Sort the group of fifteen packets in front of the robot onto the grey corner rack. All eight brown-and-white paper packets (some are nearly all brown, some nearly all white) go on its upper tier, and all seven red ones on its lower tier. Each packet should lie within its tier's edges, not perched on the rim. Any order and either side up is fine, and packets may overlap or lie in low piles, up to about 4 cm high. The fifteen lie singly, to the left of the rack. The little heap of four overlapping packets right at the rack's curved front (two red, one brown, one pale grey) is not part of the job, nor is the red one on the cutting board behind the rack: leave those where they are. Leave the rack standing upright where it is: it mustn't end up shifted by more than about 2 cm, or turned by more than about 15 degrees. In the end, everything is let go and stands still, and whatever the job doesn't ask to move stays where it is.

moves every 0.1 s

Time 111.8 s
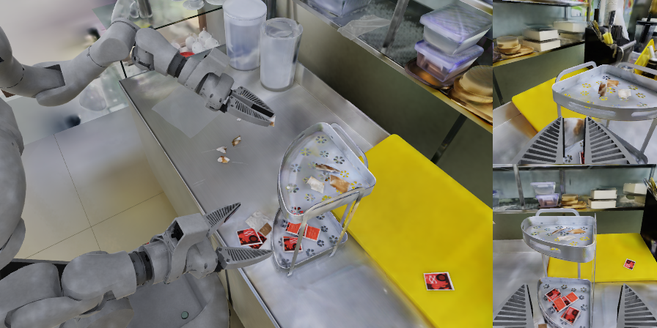C551 R504669342579538548551503414119e359613273 L516655412586540468466499406027e367642449

L546467473502514498500
L556479475502508500500
L558491475502504502500
L557496478503501503500
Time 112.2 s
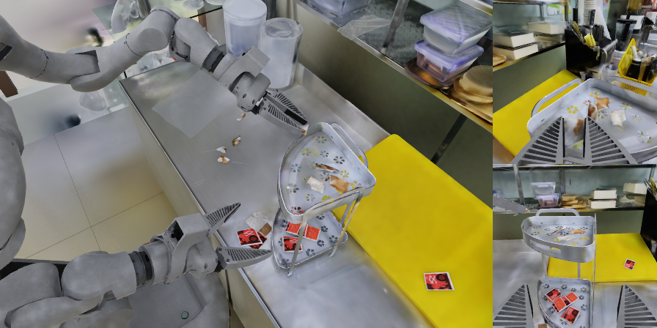C551 R504669342579538548551503414119e359613273 L536652401581544460455500410027e392634454

L542509484504500505500
L529519489504500507500
L517523496504499508500
L510520498504499507500e521484500
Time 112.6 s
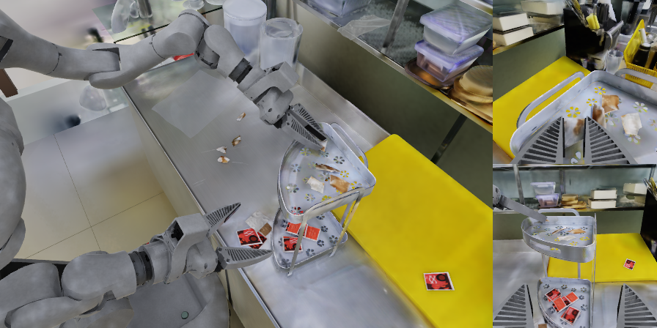C551 R504669342579538548551503414119e359613273 L546660396576553462455500410027e407629450

L505509500502500503514e510488503
L503499503501500500510
L502496503500500499505
L502497501
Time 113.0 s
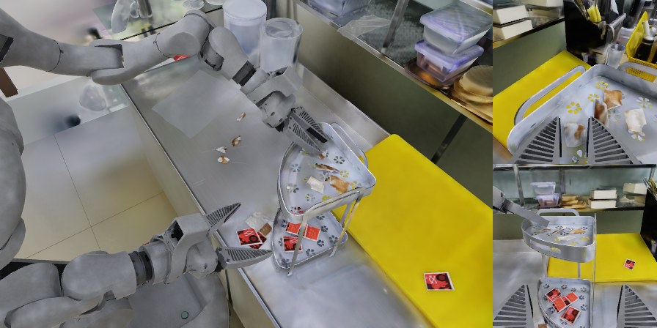C551 R504669342579538548551503414119e359613273 L547663396574556464456501410037e409627451

L501497501
L501497500
L501498500
L501498500
hold
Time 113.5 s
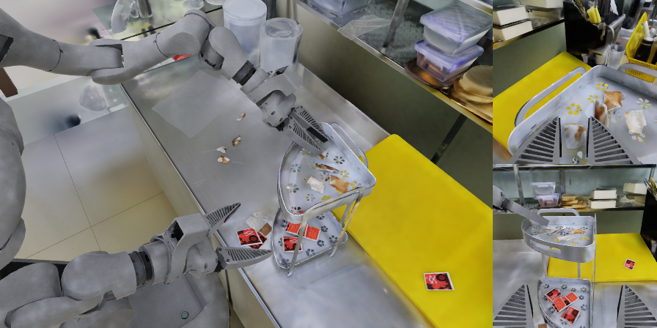C551 R504669342579538548551503414119e359613273 L547662396575556463455501410037e408627451

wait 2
L498487502498500497500
L496475503496500493500
L485472505495500492500
L476474507495500492500
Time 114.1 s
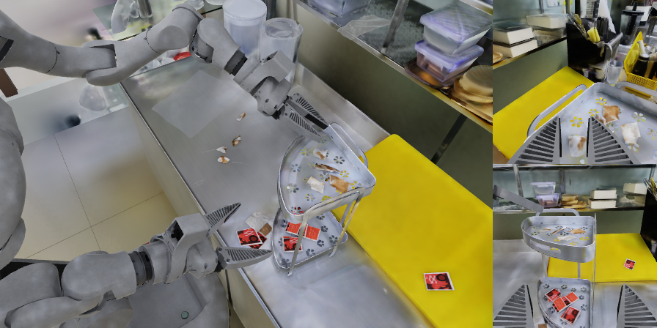C551 R504669342579538548551503414119e359613273 L544651399580546461456501410037e400629453

L459484516496500493514
L445494522497501495514
L439510527499497498508e425509508
L439520528499493500500
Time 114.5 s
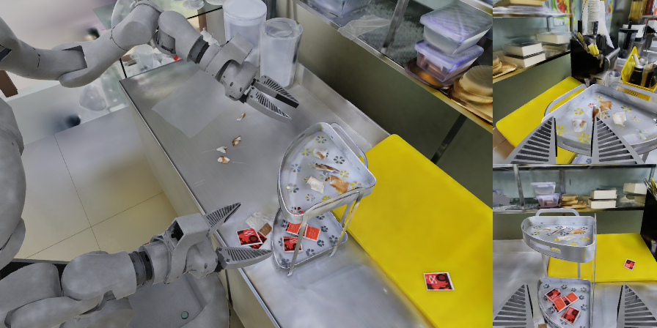C551 R504669342579538548551503414119e359613273 L524645410585537463459502409049e376635456

L446540526500486502500
L453556523500481505500
L459566519499477507500
L465570520499474507500
